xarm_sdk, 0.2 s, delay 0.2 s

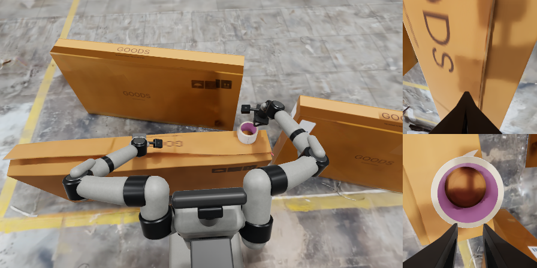R 511 -295 868, 6 19 -98, 97 -25 1, 26. L 426 309 826, 25 23 -94, -97 0 -26, 0. Camera -169 24 1924, 51 -3 -86, -6 -100 -1
right.set_servo_cartesian([510.7, -295.1, 867.8, 179.3, -11.3, 75.8])
right.set_gripper_position(243)
left.set_servo_cartesian([425.6, 308.7, 825.9, -164.6, 12.5, -86.3])
left.set_gripper_position(0)

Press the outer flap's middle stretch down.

right.set_servo_cartesian([518.3, -301.0, 865.6, 179.6, -11.5, 75.1])
right.set_gripper_position(241)
left.set_servo_cartesian([433.2, 315.3, 824.4, -163.1, 13.1, -86.4])
